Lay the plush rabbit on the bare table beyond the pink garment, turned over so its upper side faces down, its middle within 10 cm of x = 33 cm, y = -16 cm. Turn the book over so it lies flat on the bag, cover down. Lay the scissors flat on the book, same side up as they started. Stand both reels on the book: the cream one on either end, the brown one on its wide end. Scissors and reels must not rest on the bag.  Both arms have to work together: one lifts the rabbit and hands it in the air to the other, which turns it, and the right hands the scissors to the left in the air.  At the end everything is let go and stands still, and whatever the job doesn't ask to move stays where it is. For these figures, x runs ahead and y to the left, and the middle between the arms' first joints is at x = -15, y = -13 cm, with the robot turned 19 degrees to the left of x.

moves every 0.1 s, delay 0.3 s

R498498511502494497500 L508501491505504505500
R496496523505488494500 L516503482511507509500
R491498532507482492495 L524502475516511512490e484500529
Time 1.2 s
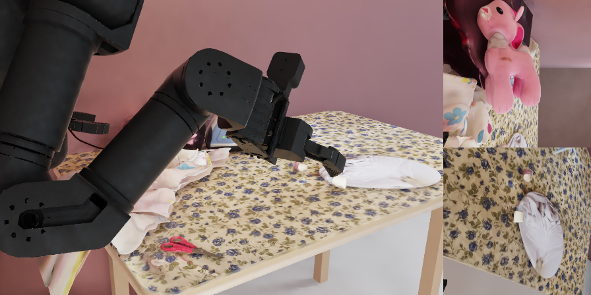C518 R541577449542560568585501447108e445561368 L426580535581528552555499416108e315527453

R490497538508479490495e511488479 L528502471519514515491e480502540
R489498538508478489492e521489480 L531499470520516515483
R490498537508478489494 L530497474519515514487
R489497537509477490492 L529495478519516514483
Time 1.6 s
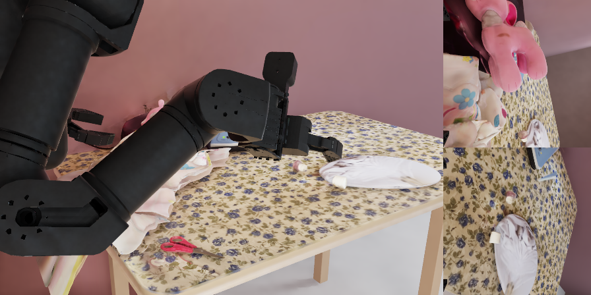C518 R539573460533548581593495465106e446560365 L433582528582532548542524413104e313528459

R491493537510477490495 L530493481520517514488e504524527
R492492536511478490493 L530490487519517514484
R493490536511477491495 L530488491518517513488
R493489535510477491500 L530483500516517513483
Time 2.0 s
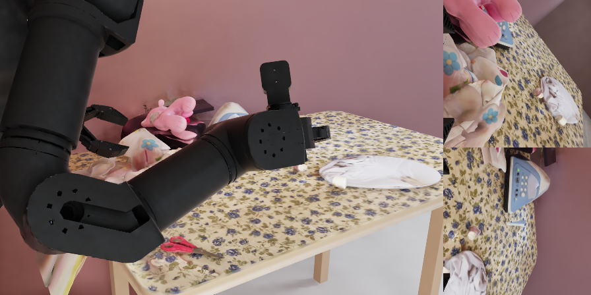C518 R534570476510533594598481496098e457558363 L444583518583539539511558419085e311534470

R494487534511477491500 L529481506514517514488
R494489529509481493500 L528474519512513512483
R497491524507485495500 L525472528509511511488e554544540
R499494513504492497500 L523466541505507510493e565539546
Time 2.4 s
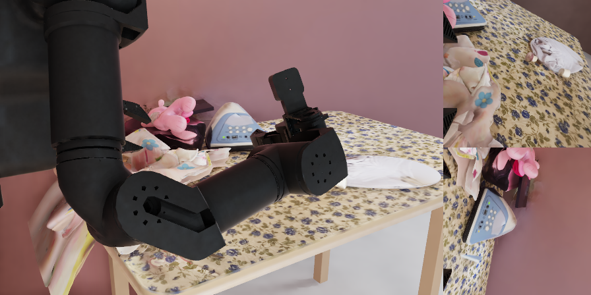C518 R529566490480518596591466525092e473561373 L455581515581551528475574438067e320549484

R502497506 L521464554503502510500
L519460561500497508500
L516460564497494506500
L512466555497493503500
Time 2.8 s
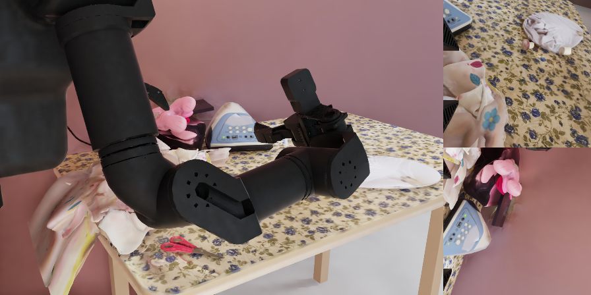C518 R528563497465512593583458537092e484562384 L463572526573565520451571449054e342565502

L508473545497493502500
L504486523498497501500e512489526
L503493509e499493514
hold
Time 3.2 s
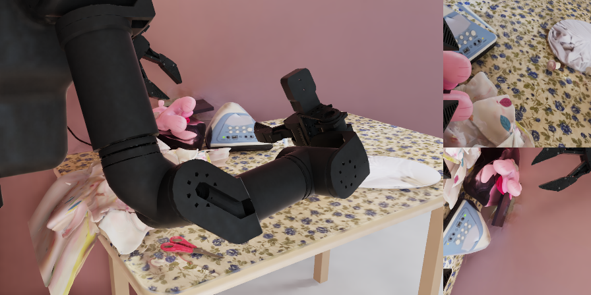C518 R528563497465512593583458537092e484562384 L468559548565573521448563442054e365567522

hold
hold
hold
L504514501501499499500
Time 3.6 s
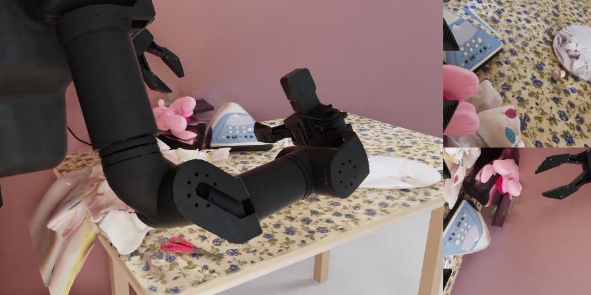C518 R528563497465512593583458537092e484562384 L469556552564574522449562441054e367565527

L509527502502499498500
L513531501
L515526503500500500500e497500499
L514518504e500498503
L511515503
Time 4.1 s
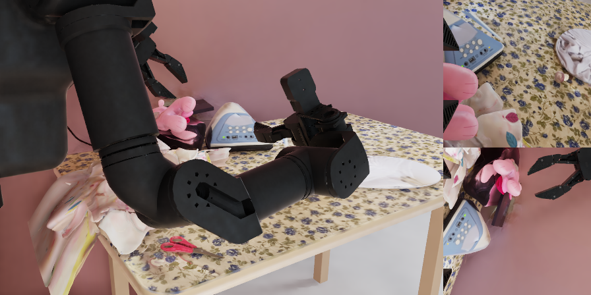C518 R528563497465512593583458537092e484562384 L472562553566571525451565442054e365566524

L509510503
L506508501
L503504500
L502502499
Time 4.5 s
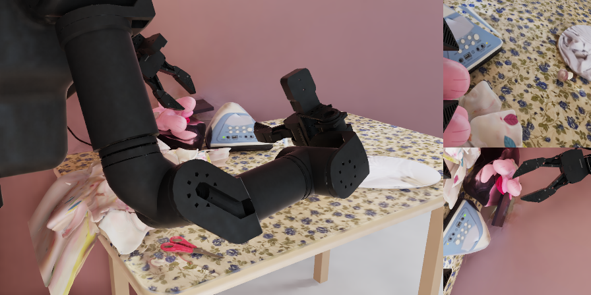C518 R528563497465512593583458537092e484562384 L477569555566571525451565442054e365566524

hold
hold
hold
L501501499500500500460
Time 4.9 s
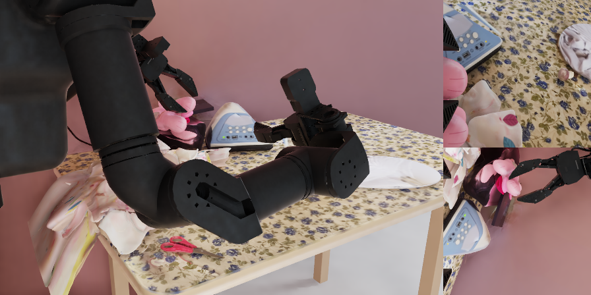C518 R528563497465512593583458537092e484562384 L478571556566571525451565442054e366566524

L500503498500500500460
L500502499500500500460
L500502499499500500460
L500492499499500500460
L499483499500500500460
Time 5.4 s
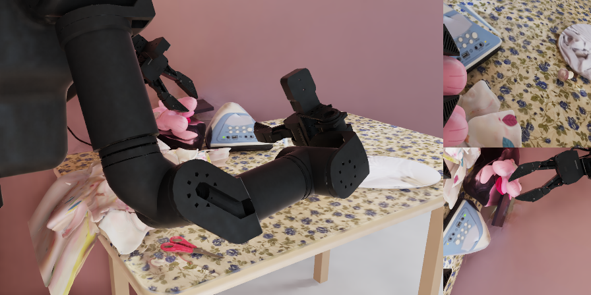C518 R528563497465512593583458537092e484562384 L478571555566571525451565442042e366566524

L503465498503500491490
L506453494504502483490
L508456486505500477490
L511462481506498473490
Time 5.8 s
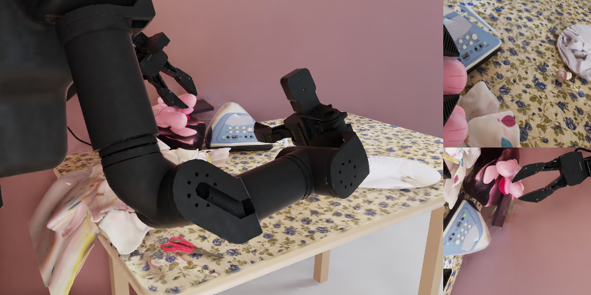C518 R528563497465512593583458537092e484562384 L479566555567570525452566442041e367566523

L513475471503497473490
L513481471500494473490
L515490468495493474490
L515494470492492475490e488501455
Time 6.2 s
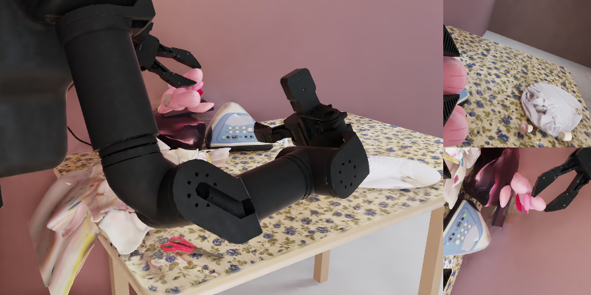C518 R528563497465512593583458537092e484562384 L484548549587539531481583448041e361570512

L515499473488493476490e492499467
L515501475486494477490
L513503480483495478490
L512505483481496479490e505500484
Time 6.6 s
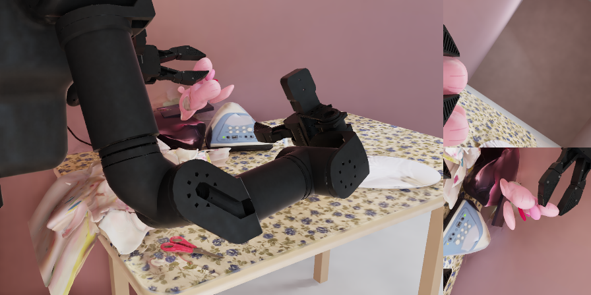C518 R528563497465512593583458537092e484562384 L490541538591504541522579443041e356572492

L510506488481497480490e505501497
L512504487482500480490
L510505492482501479490
L509506493482503479490e513504508
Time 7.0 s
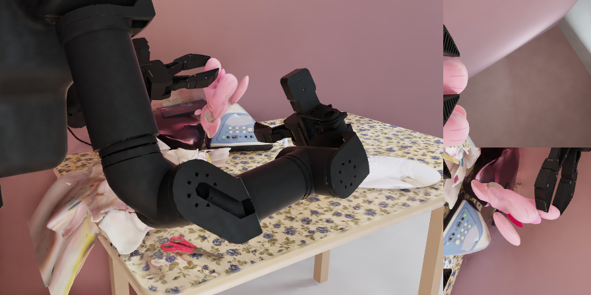C518 R528563497465512593583458537092e484562384 L495541531585484550550549429041e358572481

L509508496482504479490e514505519
L510507494483506479490
L509507496486506483490
L507506498489505487490e517503517
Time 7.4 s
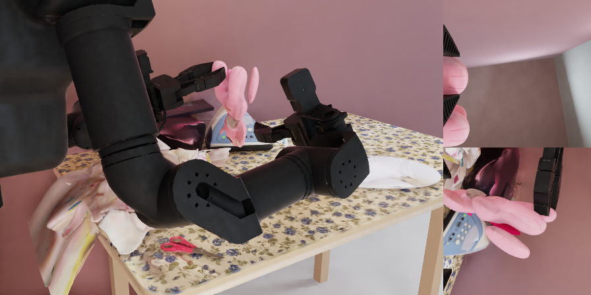C518 R528563497465512593583458537092e484562384 L499542528579472554558509419041e363573481

L504503498495503493490e509502518
L503501496
hold
hold
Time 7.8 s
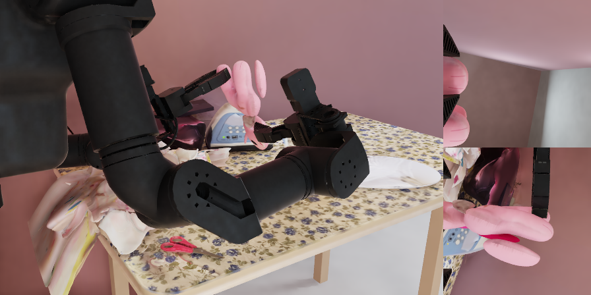C518 R528563497465512593583458537092e484562384 L502544527576465555551480416041e370574485

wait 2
R492502517499501500500
R484504534499503501500
R480503538500502501500
R484503534500502501500
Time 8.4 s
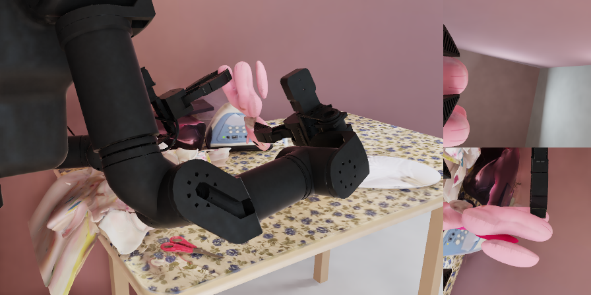C518 R528563499465512593583458536092e483562385 L502544526576464554550480416041e370574487

R489501528
R490501524
R494502518
R495502514
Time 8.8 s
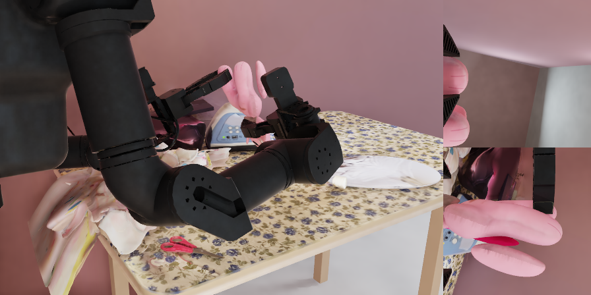C518 R522565513469513594585460533092e481565390 L502544526576464554550480416041e370574487

R498501507500500500460
R499500502500500500460e506497496
R500500500500500500460e506497494
R500501499499499500460
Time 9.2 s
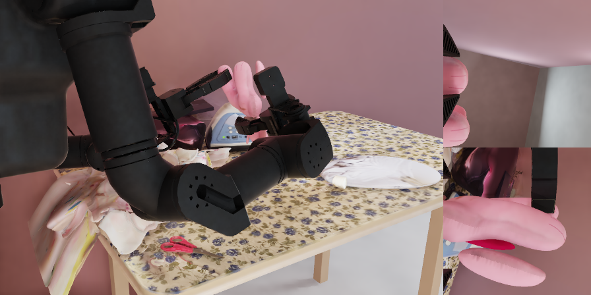C518 R519566520469512594585459533089e481565395 L502544526576464554550480416041e370574487

R500500500500500500460
R501500500500500500460
R500500499500500500460
R500500499500500500460
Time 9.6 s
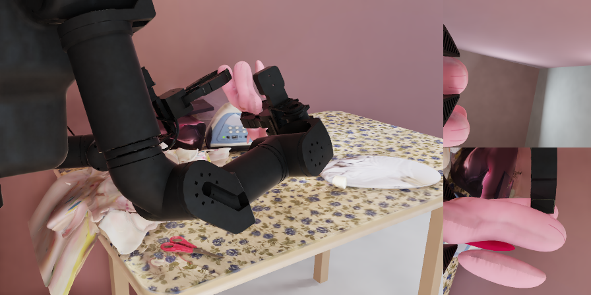C518 R519566520469512594585460534044e482565394 L502544526576464554550480416041e370574487

R500500500500500500460
hold
L500500500500500500514
L500500500500500500511
L500500500500500500509
hold
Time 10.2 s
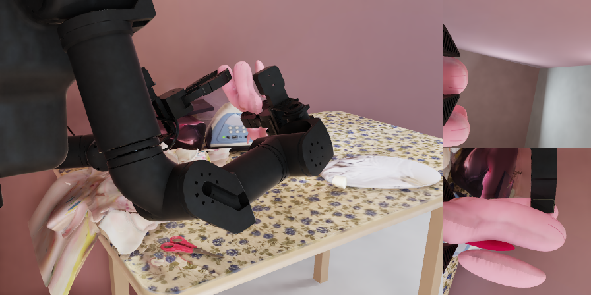C518 R519566520469512594585460534043e482565394 L502544526576464554550480416041e370574487

hold
hold
hold
L491496496
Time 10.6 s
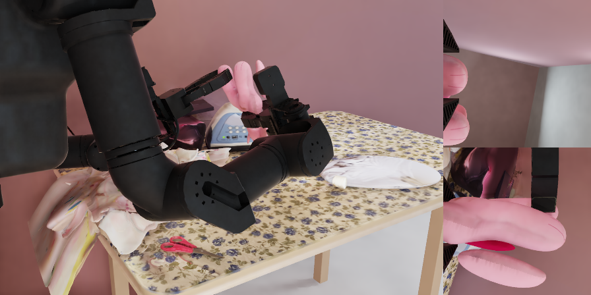C518 R519566520469512594585460533043e482565394 L502544526576464554550480416050e369574487

L482492491
L470492497500496506500e464495511
L462493505499493513500e453491515
R503499491 L470499526498493516500
R506498482 L479511547497492517500
R512500472497503493490 L485517560496491517500
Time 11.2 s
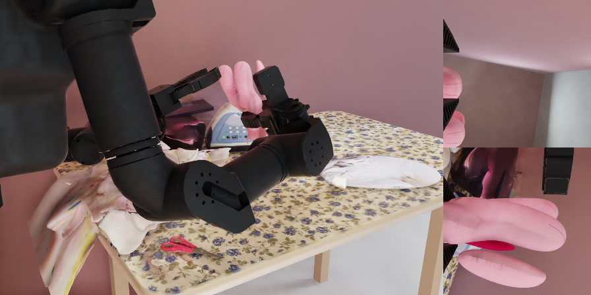C518 R519566520469512594585460533043e482565393 L493543526576470558556483418050e361573489

R513501466495506486490 L490517560495491515500
R512510469493508480490 L493516561494492513500e510502520
R510520474491509476490 L495516562493492513500e517503524
R507526478491508475490 L497514563493491513505
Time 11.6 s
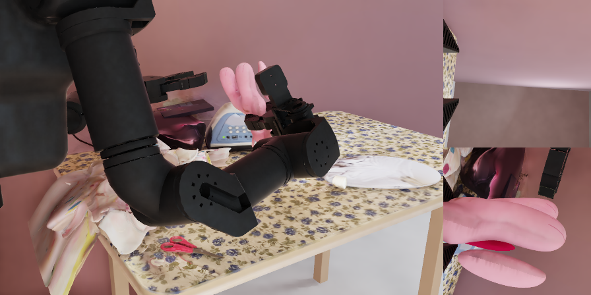C518 R522565512472517594583455533043e482563387 L486549544574494567567494426050e352571493

R506528480492508475490 L499514562491491511505
R506532480492508475490 L501515563489489510505
R505534480491508475490 L501517564487488510500e550498530
R505535477491508475490 L504515563485486509500e557492534
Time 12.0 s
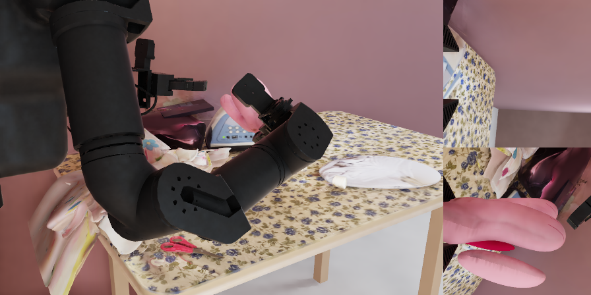C518 R527574502494535594567432530043e477561374 L484559568565517574575500434053e361572501

R504535476492507475490 L504514566485484509500
R504533475492506478490 L507511552487486507500
R503529476493505481490 L505509543488488505500
R501520483495503488490 L504505523493494502500e519486521
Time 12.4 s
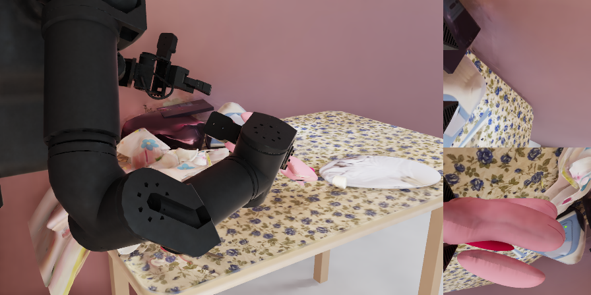C518 R530588494521543588539414533043e468559366 L485568593546543578586500449056e382571511

R499514489497502494490 L501499509498498500500e497494519
R500505496499501497490 L499501503
R499502499e501498497
hold
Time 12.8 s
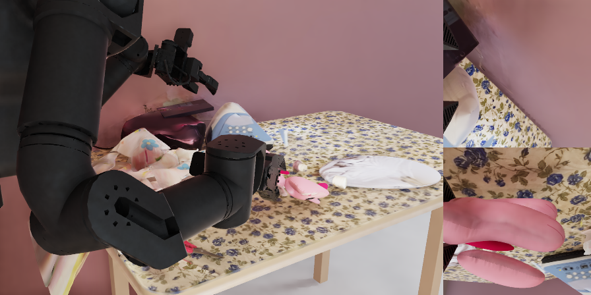C518 R532598486537544582520410539043e461557362 L487571606533555576592499461056e398565518

hold
hold
hold
hold
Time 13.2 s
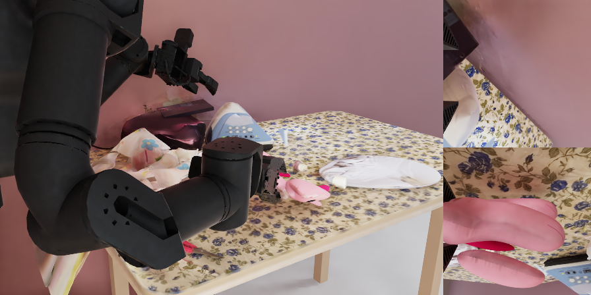C518 R532599485538544581519410540043e461557361 L487571606533555576592500461056e397565520

hold
R500500500500500500540 L494506510498497502491
R500500500500500500540 L488511521495494505491
R500500500500500500540 L485517535492491507482
R500500500500500500532 L487519543491490507486e514476533
R500500500500500500519 L498519547491497503485e504470543
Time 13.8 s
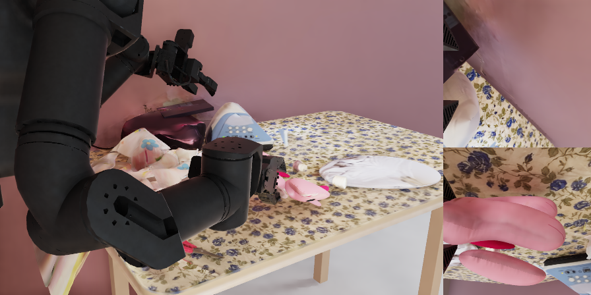C518 R532599485538544582519410540055e461557361 L485573609530558576593501463052e398563522

R500500500500500500511 L508518549493505500491
R495498489 L510520534495505499495
R490495478 L507523520497503499500
R484493464498500501500 L505521508
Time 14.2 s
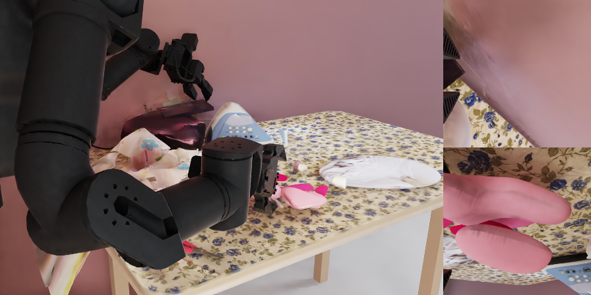C518 R532599485538544582519410540095e460556360 L484581626522568570595502468034e402555534

R480492455496499502500 L500514505
R476494451486496509500 L495505495
R473497449476495516500 L489501487e484510498
R474494458475495516488 L482500480499501500500e476516494
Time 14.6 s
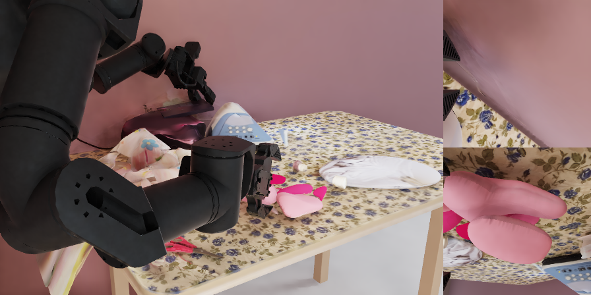C518 R527596475537545581520411540097e456550353 L486589634526571566593500464031e402549540

R474497464475496516488 L477499476
R471499468474498515477 L477499473
R469499470474499514482e528490497 L476499473
R461500472474499513475e530494501 L476501473500501501500
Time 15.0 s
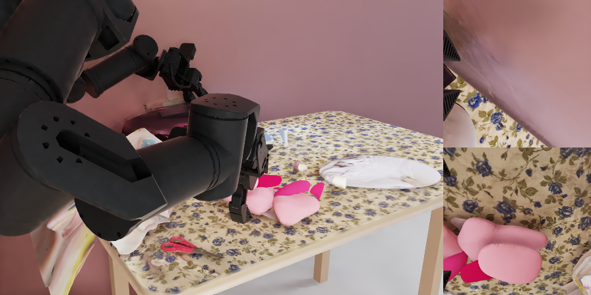C518 R515596456517576563535435568092e458538342 L482589628526571565593499463031e396553538

R457503471473500511482 L476503472e474515486
R459502477478500508479 L475503472e473513486
R463502482482499506487e539494510 L474505473499501501500
R479501492491499503492e533489506 L474505472
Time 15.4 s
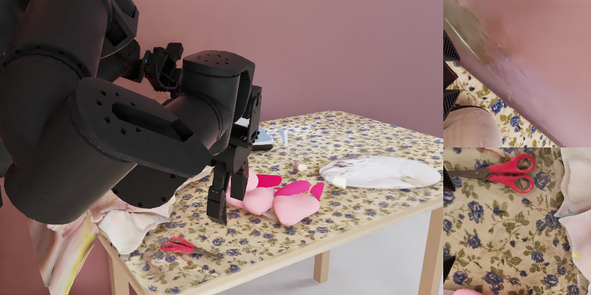C518 R500598441499597526546477586066e469534341 L472588617527571565593499462031e387561532

R493500499 L473505473
L474505472499501501500
Re512491500 L475505471
Re515488501 L478505476
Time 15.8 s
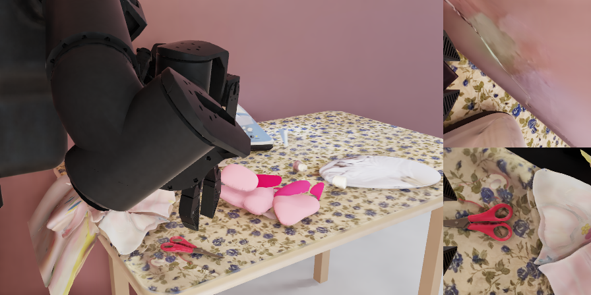C518 R489598434492599506546498589050e481532344 L463587607527571565592499462031e377566525

L482505480499501501500e480503489
L491497492e491498502
L498489504
Re514489501 L497479507503496493500
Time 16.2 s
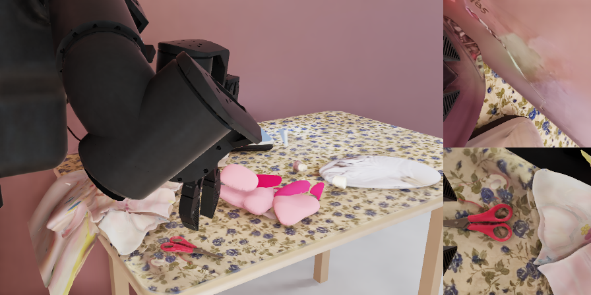C518 R489598434492599506546498589049e484529344 L454587597528572564592499461032e370569518

Re516487502 L491473506507492485500
L473482487508490481500
L459489472509489479500e434499430
L451499461506490482509e429486423
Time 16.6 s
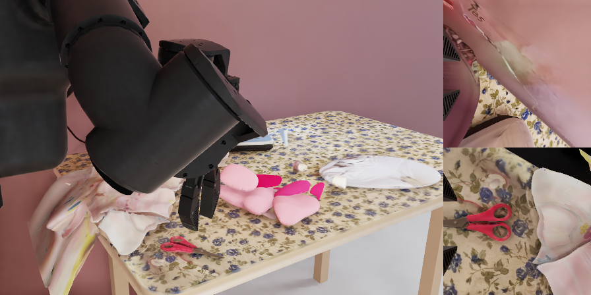C518 R489598434492599506546498589049e486527344 L453581598531568567593494463031e365569515

L452504456502491484509
Re510492502 L454506455499492484512
Re510492502 L455506454497493484508e452453433
L457507452494495483511e452442445
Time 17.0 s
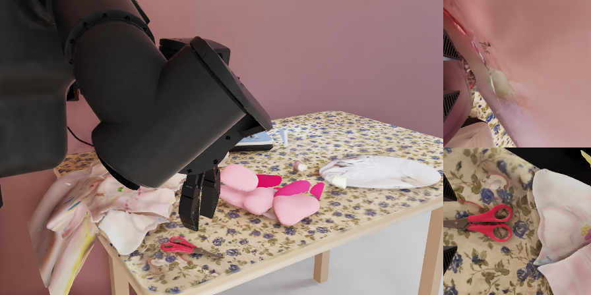C518 R489598434492599506546499589049e487526344 L437575588537548579592469476035e343566490

L461509449492498481508
L467509452489500479511
L473508455487501478508e468437481
L482504466490502481507e470452503
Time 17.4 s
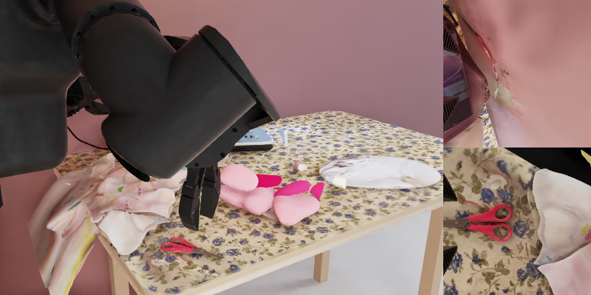C518 R489598434492600506546499589049e489524344 L420575570543540581581444484048e325548464

L491507473492504486500
Re506496502 L495505486496502493500
Re506496502 L497504496e495495505
Le497499505
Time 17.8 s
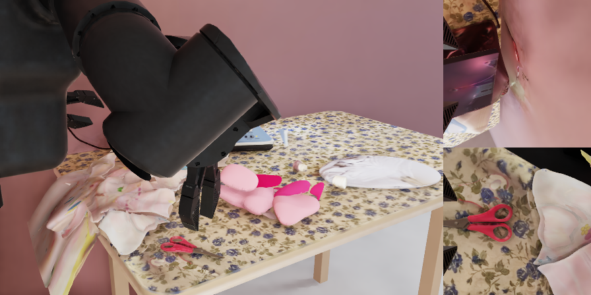C518 R489598434492599506546499589049e490524344 L412576554558535574558419493057e315527455

hold
hold
hold
hold
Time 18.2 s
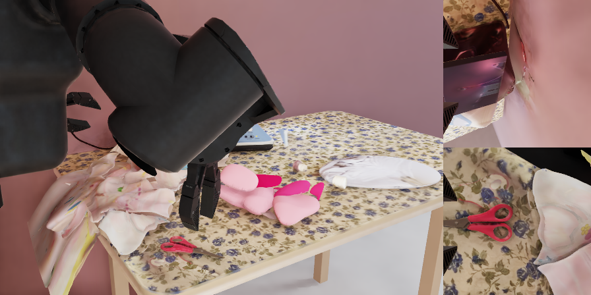C518 R489598434492599506546498589049e491523344 L411577552560534572555417494059e313524456

hold
L503505498499498493491
L508510497497497486491
L513517496495496479484e506527512
L517520497495494474488e509534517
L521524498494495474492
L522523502493494475500
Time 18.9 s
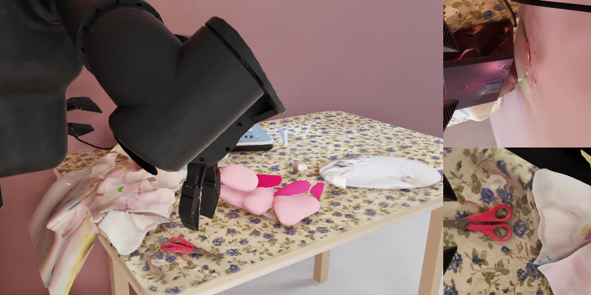C518 R489598434492599506546499589049e491523344 L413580551562528574543410498050e315529455

L523514515496496487500
L526507525e509531534
L518499523e501522539
L514498512
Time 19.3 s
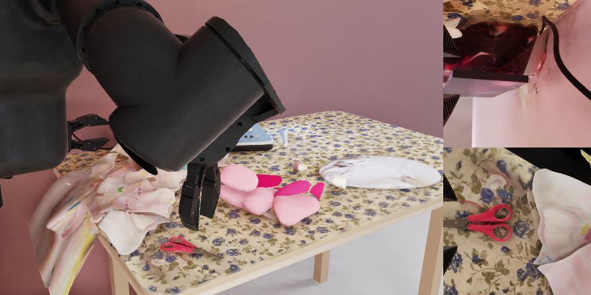C518 R489598434492599506546499589049e491523344 L420589552562513577509401509041e321542460

L507500505
L502499502
L501500501
hold
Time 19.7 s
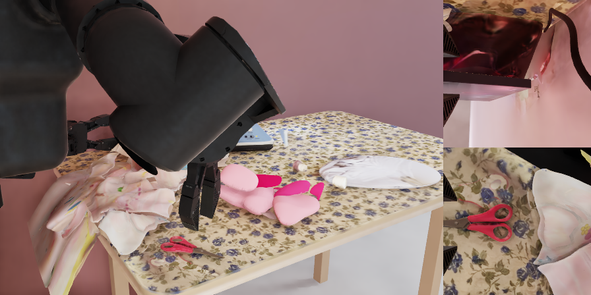C518 R489598434492599506546499589049e491523344 L427590559562512577508401509041e324550469

hold
hold
hold
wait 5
L500500500500500500460
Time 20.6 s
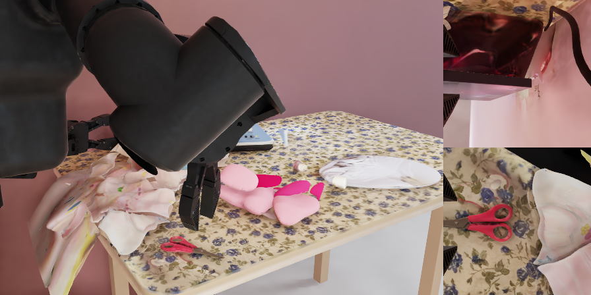C518 R489598434492599506546499589049e491523344 L427590559562512577507401509041e324551469

L500500500500500500460
L500500500500500500470e495500511
L500500500500500500489e494500514
L500491499500500500489
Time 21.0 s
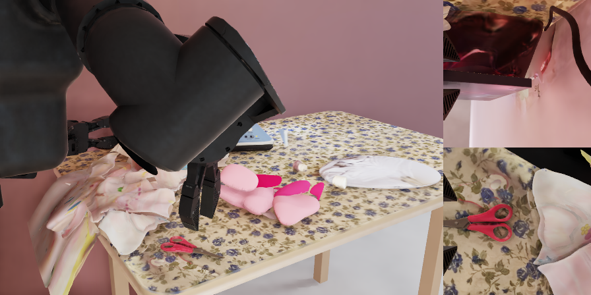C518 R489598434492599506546499589049e491523344 L427590559562512577507401509020e324551470

L499481499500500500489
L495470500509498509490
L491465501517496519490
L487467501522496524491
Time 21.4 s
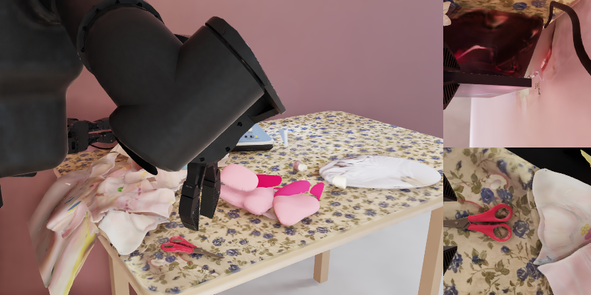C518 R489598434492599506546499589049e491523344 L427588559562512577508401509010e323550472

L483471502525496526491e493495506
L479478503526497527491e490492508
L479479502527499528491
L478483503527500529491
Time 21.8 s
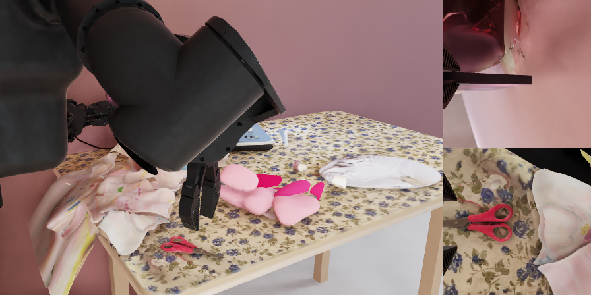C518 R489598434492599506546499589049e491523344 L423575560555509583538409485009e321548470

L480485503527502528491
L483488503526504529491
L485489503525504530491
L489491503524505530491
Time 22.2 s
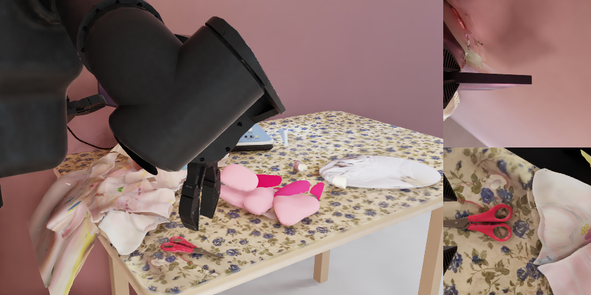C518 R489598434492599506546499589049e491523344 L415569560552499585572446456009e317543471

L493493502523506530491
L498495501522506531491
L503497500521506531491
L510499498519505532491
